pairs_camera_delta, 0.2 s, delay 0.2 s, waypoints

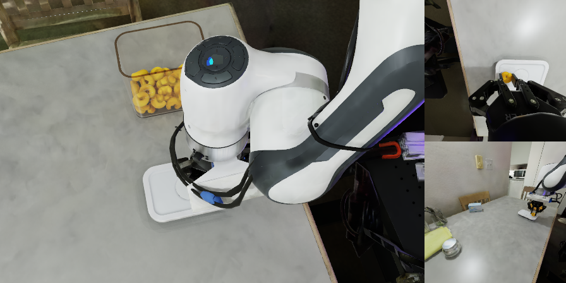R 9 65 813, 1 44 90, -97 21 -9, 31. Camera 819, 0 -44 -90

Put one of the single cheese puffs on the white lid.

position x=-3 y=+2 z=+3 rotation rx=-0.1 ry=-0.4 rz=+0.2 grip=-1
